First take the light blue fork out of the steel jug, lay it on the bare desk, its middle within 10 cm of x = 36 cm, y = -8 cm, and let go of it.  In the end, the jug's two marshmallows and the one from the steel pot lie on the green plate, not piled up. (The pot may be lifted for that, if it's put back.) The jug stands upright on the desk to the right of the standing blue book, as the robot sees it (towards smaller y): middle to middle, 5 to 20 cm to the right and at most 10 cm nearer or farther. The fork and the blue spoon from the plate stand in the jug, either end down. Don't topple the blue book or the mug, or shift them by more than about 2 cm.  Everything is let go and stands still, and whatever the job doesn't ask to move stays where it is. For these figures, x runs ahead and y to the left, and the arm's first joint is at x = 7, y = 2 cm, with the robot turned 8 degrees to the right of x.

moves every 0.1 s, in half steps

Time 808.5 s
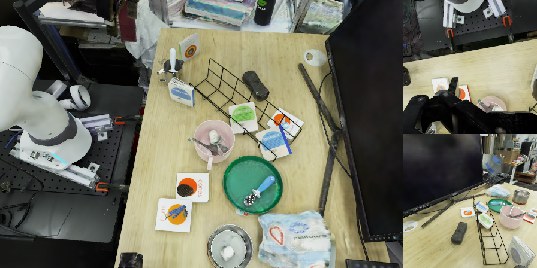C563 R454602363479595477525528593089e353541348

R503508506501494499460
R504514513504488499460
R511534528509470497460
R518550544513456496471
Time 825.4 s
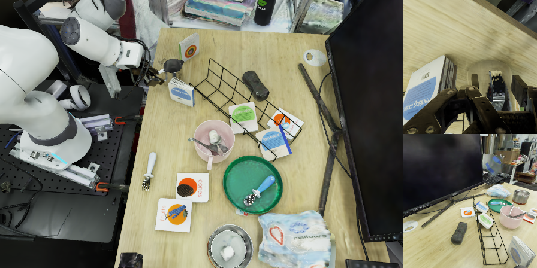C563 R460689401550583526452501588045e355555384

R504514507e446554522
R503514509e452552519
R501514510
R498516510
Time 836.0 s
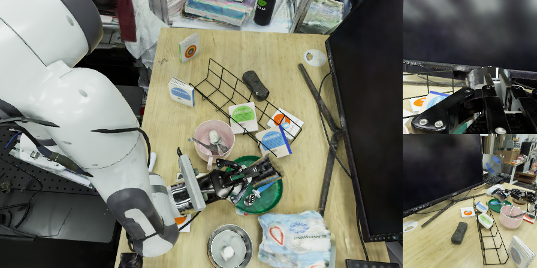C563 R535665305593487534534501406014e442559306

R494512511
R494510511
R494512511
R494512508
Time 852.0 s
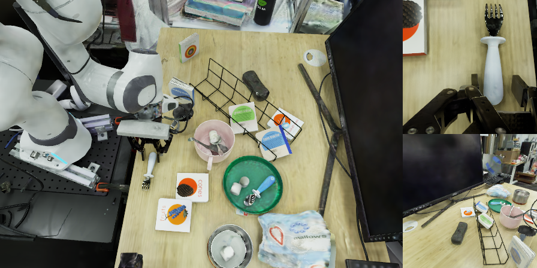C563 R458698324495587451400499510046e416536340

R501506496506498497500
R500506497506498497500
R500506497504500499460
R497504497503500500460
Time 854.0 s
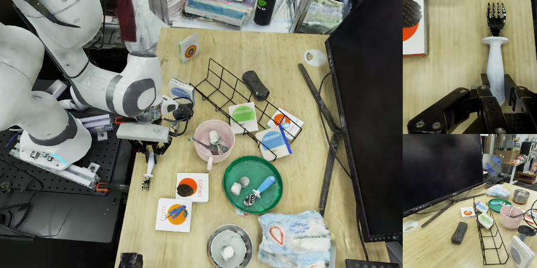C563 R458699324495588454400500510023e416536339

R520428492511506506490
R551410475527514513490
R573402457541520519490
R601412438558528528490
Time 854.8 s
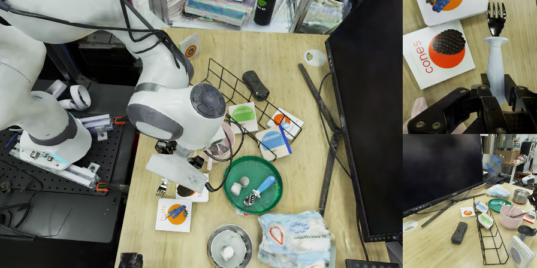C563 R480678313474596506410473535023e411534334

R567442574571528484490
R529424625561526463490
R504402656556526446490
R484382672552528436490
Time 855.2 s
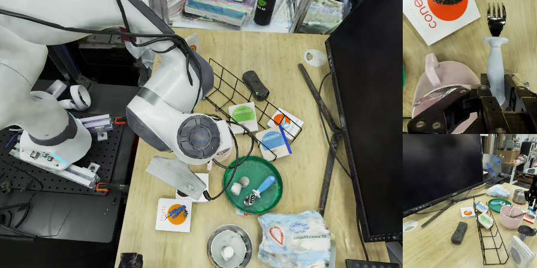C563 R488671326493592538413475543023e406534334

R469370678548530429490
R462376665541528430490
R460388651536526434490
R466410617526520447490
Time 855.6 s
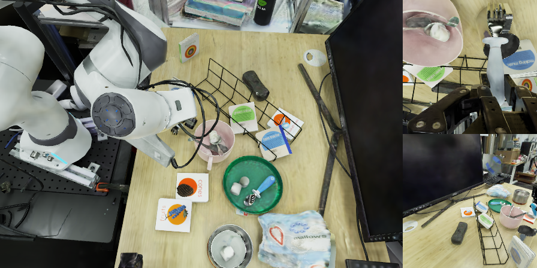C563 R485656348527580554417491555023e378533337

R473430590520514458490
R484450558513506470490
R492464538507500479490e436522501
R498474524504498485490e465512504
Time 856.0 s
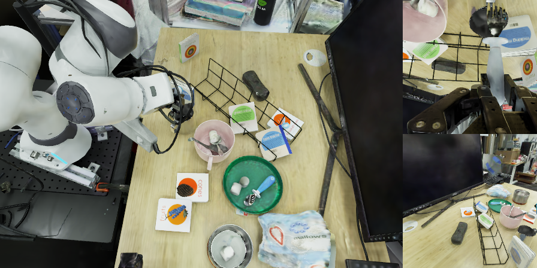C563 R481651355538573557419497559023e362536337

R504480518503496489490
R505482514502496490490
R507484513502496490490
R507484510503498492490
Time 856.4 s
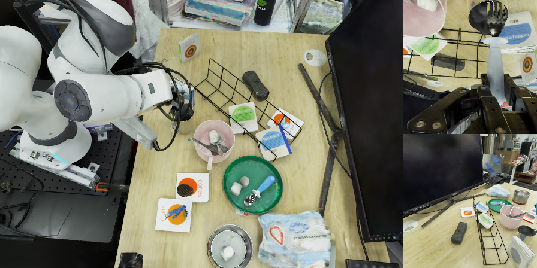C563 R482650357540572557419499558023e361537337

R504488507503498494490
R501492504
R500498503
hold
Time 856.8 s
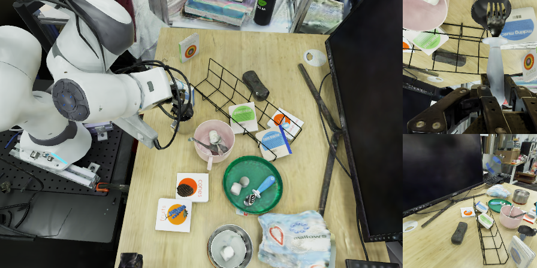C563 R482649357541570558419501558023e360537337

hold
hold
hold
hold
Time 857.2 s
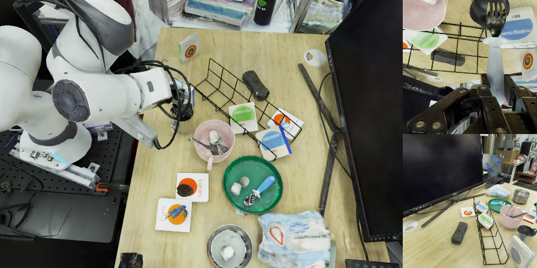C563 R482649357541570558418500558023e360537337

hold
hold
R507502510503498497490
R514502520509494494490
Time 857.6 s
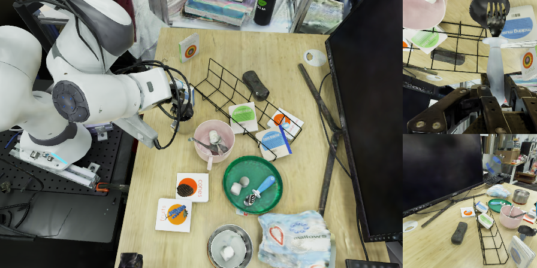C563 R482648358542569559418500557023e361537337

R521510533511490492490
R529520541514486492490
R529540533511488494490
R525558520507492499490
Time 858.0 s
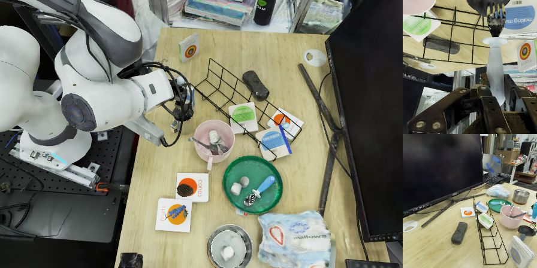C563 R484650363542562566415501553023e368535335

R520580509
R517590503
R514572500
R514570500
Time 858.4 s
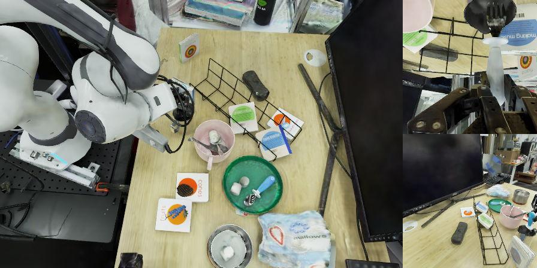C563 R484660363542561567415501553023e382532335

R516564502
R514560503
R511550503
R510544502
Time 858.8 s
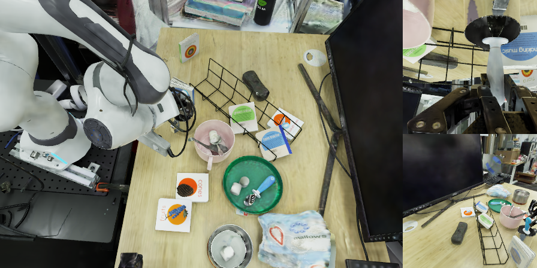C563 R485667364542561567415500553023e392532336

R511540503
R511536503
R510534504
R508532503
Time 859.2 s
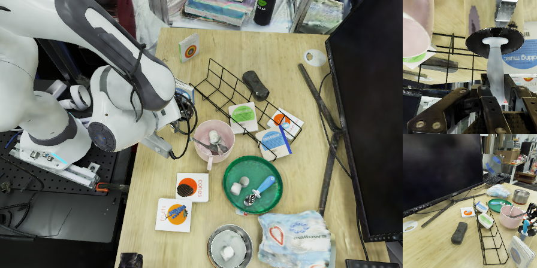C563 R486671364542561567415500553023e398532336

R507532504
R507532504
R507528504
R506522503
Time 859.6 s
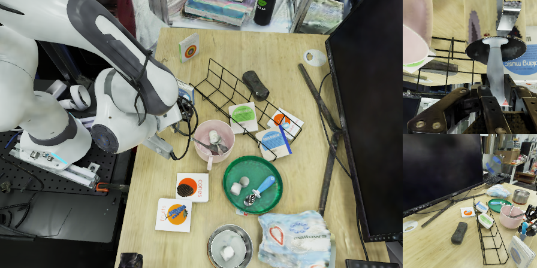C563 R486673364542561567415500553023e402532337

R506516503
R504512501
R504510501
R503510503
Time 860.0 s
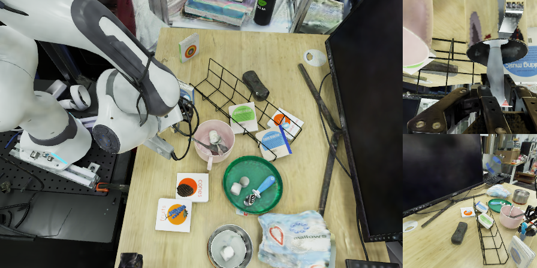C563 R486674364541561567415500552023e404533337

R503510503
R503510500
R501508499
R501504496497500500519
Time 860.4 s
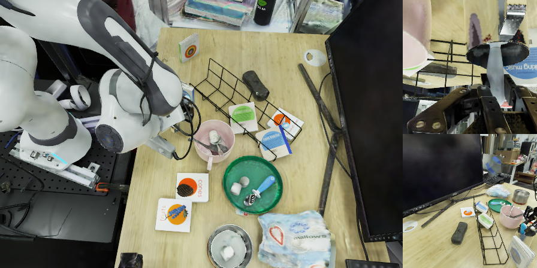C563 R487675365540562567414500552023e405533337

R499502496497500500519
R499500496497500500519
R500500497499500501509
R499498499
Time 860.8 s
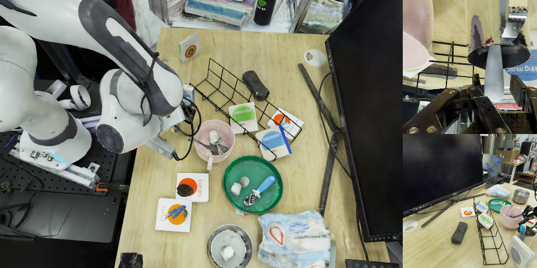C563 R487675365541562567414500552042e406533337

hold
hold
hold
hold
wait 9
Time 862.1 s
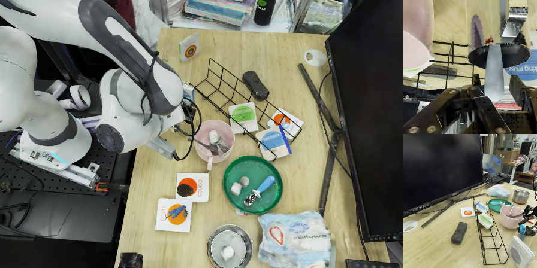C563 R487675364540563567414500552041e405533337

hold
hold
hold
hold
R493492493
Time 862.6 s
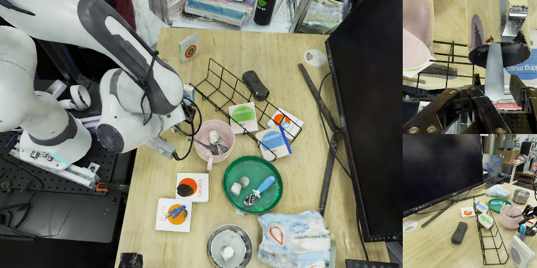C563 R487675364540563567414500552041e404533337

R489484486
R488466462497508503500
R488448439496516504500
R500434405490534510500
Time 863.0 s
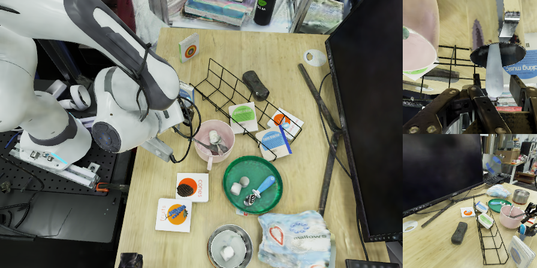C563 R486672359539567563416498554041e398532336

R510424381484548515500
R526426360477566525500
R536432351471580531500
R545448345473588538500
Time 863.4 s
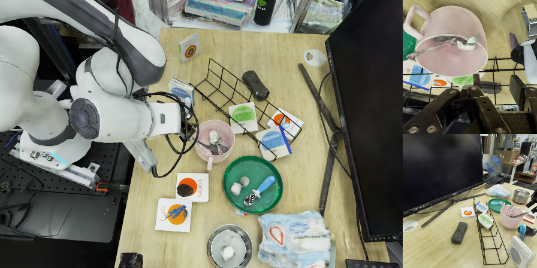C563 R490662338546580539438498579041e382532336

R549464341475592544500
R552486330482598548500e566496556
R559500314488604554500e611496545
R566518301492612558500e650498516
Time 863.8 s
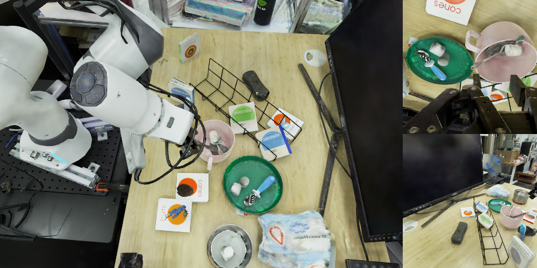C563 R496655318543589512473500596041e382532342

R568534297499616559500e674502478
R557544332504596552500e662502460
R559560325511602551500e674512417
R562570314513608548500e678524379
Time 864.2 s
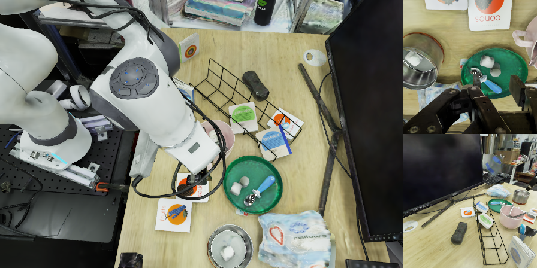C563 R504654298529596494515502599041e396532341

R565582306516612545500e679542351
R568594300518614541500e680560336
R563600313519604537500e669572338
R559602334519592531500
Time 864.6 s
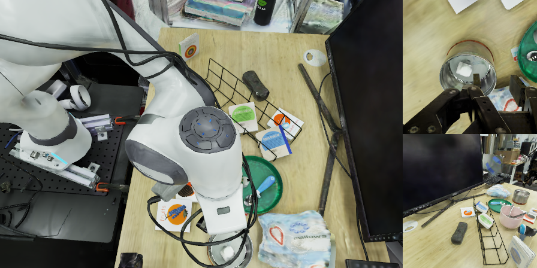C563 R513660271511599488563503578041e414536326

R544592382518566524500
R529578416515548521500
R511560453512528519500
R496546476510516516500
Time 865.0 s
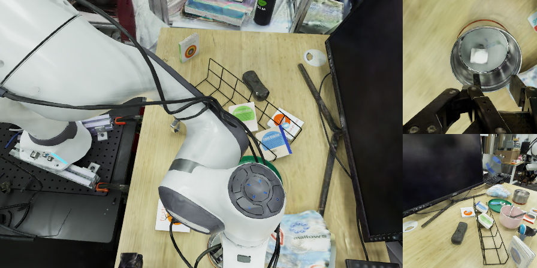C563 R520666259504599491580502560041e425543315

R487538490508508514500
R480536497508504514500
R476538498508502514500
R477540500508502514500
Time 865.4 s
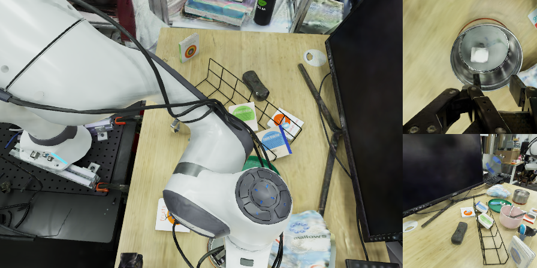C563 R519667258502600492581503559041e427544314

R482536498507500513500
R489526497506500509500
R496514496
hold
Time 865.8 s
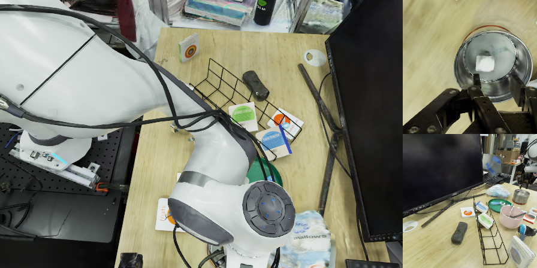C563 R518671258497600494581506558041e429546312

R500496500
R499494501
R497494503
R497496503
R496496504
R496496504
R496496504
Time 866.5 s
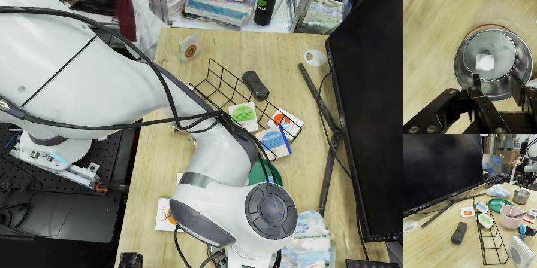C563 R518671257497600494581506558041e429547312

R496496504
R496496504
R496498504
R496498504
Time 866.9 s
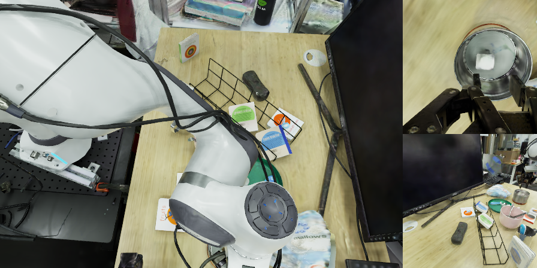C563 R518671257497600494581506559041e429546312

R496500504
hold
hold
hold
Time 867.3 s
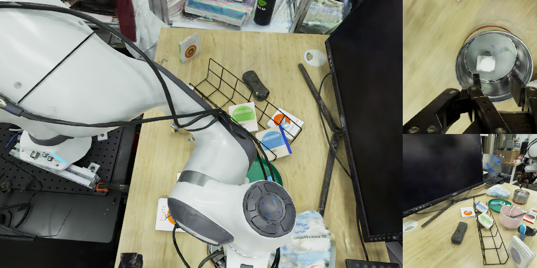C563 R517671258497600494581506559041e428546312

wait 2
R501512499497502500500
R500526497494504500500
R500548494492506500500
R502568487489506500500
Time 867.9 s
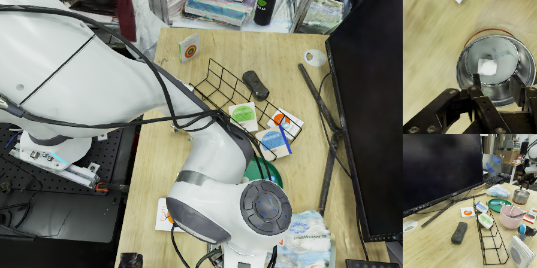C563 R516673258496600494581507559041e429546312

R506562486489506500500
R509566486492506500500
R512562483493506498500
R512560483494506497500
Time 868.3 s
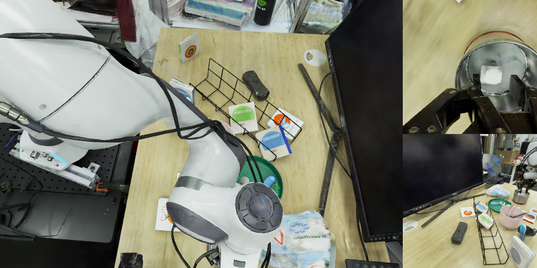C563 R515681258496600492581508558041e432549310

R513546485494504497500
R513542485493504498500
R513538485493504498500
R514536486493504498500
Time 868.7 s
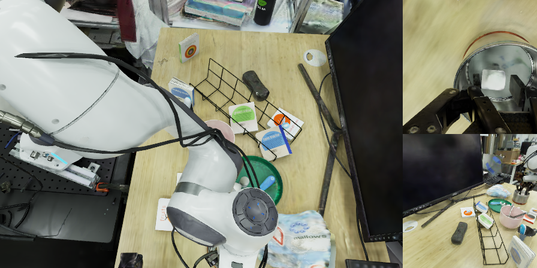C563 R515685257496600492581508558041e433551309

R513536487494504497500
R513534487494504497500
R512534486494504500500
R512534486494504500500
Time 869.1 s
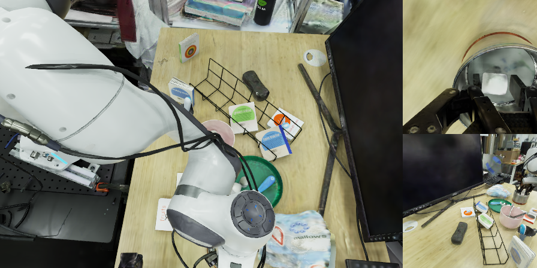C563 R515688257496600492581508558041e434552308

R514530486494504500500
R517524486494504497500
R517520486494504497500
R517516486493504498500
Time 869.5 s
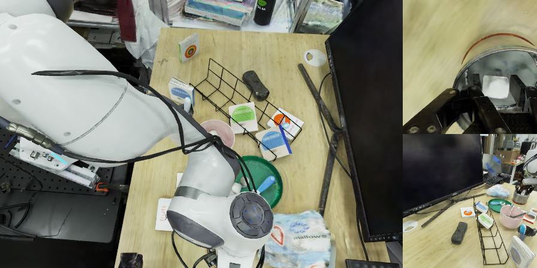C563 R514690257496600492581508558041e435553307

R514516486493504498500
R514514486493504498500
R514514489496504499500
R511510492497504500460
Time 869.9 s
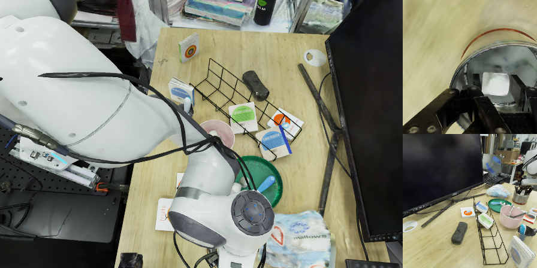C563 R516691256497599490582509556039e436553307

R509510494500502500460
R503508497500500500463
R501504499500500500474
R499498499500500500479
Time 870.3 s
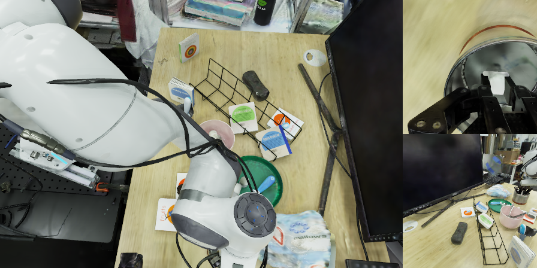C563 R517692255497599489582509556022e437554307

R497498500500500500479
R497498500500500500479
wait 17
R499490504
R499482504
R498454507
R501428510
R504398524501496501490
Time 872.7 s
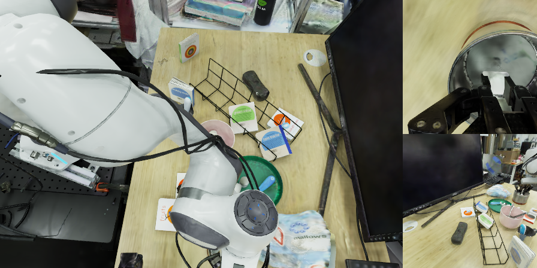C563 R517687255497599488583509556022e435552308

R507380541504490501490
R517390575507476502490
R524408605508462503490
R536442638513446504490
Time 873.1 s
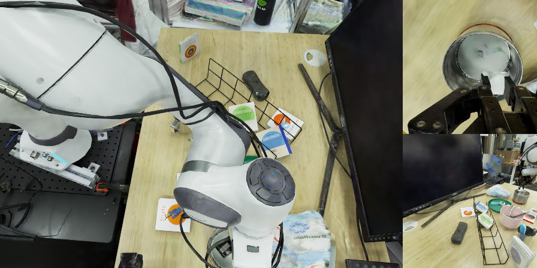C563 R521672263498599487575510565022e430546314

R545468658514434506490
R549492665515428504490
R552506665515424504490
R550524658515422504490
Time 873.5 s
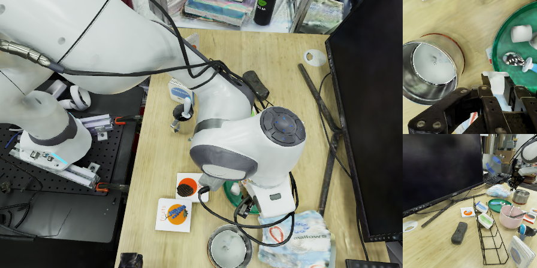C563 R529671287500600491548508588022e430545319

R552538651515422504490
R555558642515422504490
R559572635514424503490
R558582608513436502490
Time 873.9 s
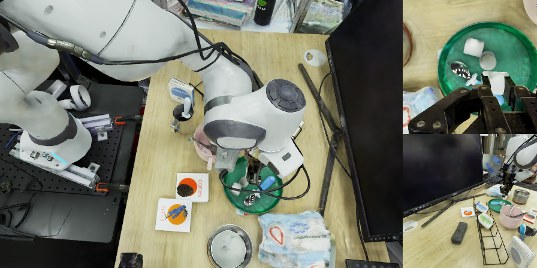C563 R533678309499600496512504599022e435547321

R555586583510446499490
R547584546509464497490
R539582523506478497490
R532568508504488499490
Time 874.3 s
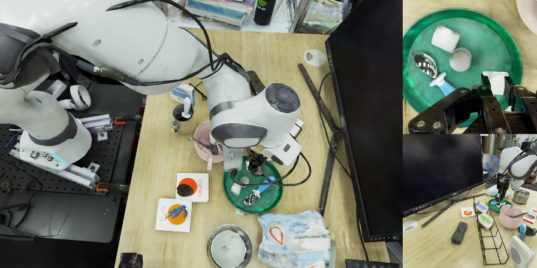C563 R536690317499600499495501600022e442553318

R530556502503492497490
R531538500503494497490
R528524500503494497490
R528512500
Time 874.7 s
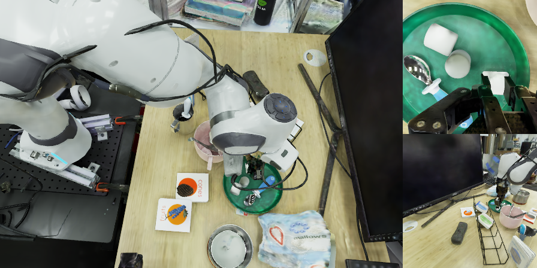C563 R536696317499600500494500600022e445557317

R527506502
R525504500
R524504502
R523504500
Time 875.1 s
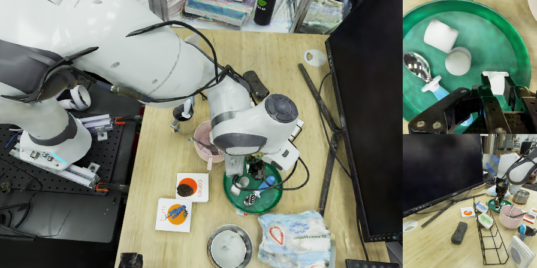C563 R538696317499600500493500600022e445557317

R520504500
R514504500500498500522
R507504502500500500522
R501502501500500500522
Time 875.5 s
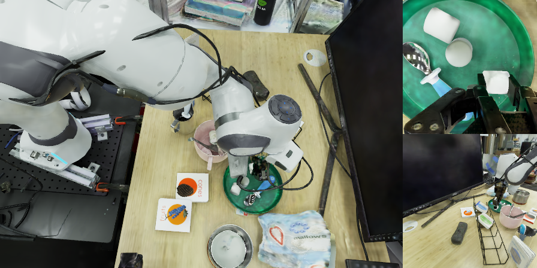C563 R540697317500600500492500600036e447559316

R499500501500500500512
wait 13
R497498500
R497498500
R497498500
R497498500
hold
hold
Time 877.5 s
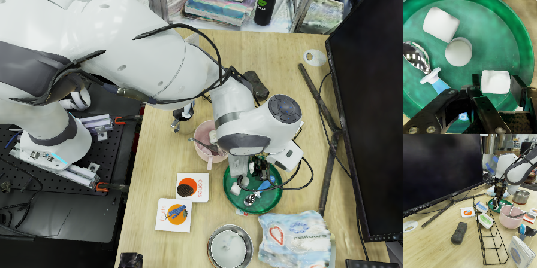C563 R540696317500600500492500600043e447559317

hold
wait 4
R500490500
R500480500
R503460500500498503500
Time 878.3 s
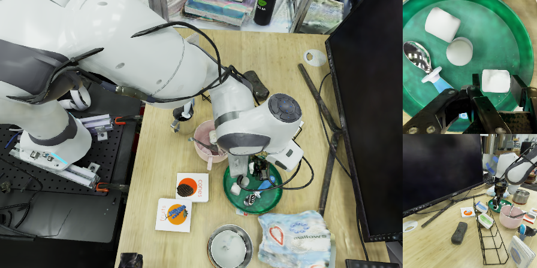C563 R540695317501600500492500600043e446558317

R504446499498492507500
R511444497496480515494
R523448495493468524494
R537464489490456532500
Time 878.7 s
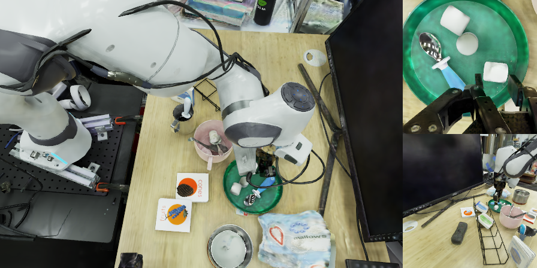C563 R541687316494600496482503598037e445557319

R550480485487448538500
R562498481485442539500
R571512475484440541500
R570520471484444538500
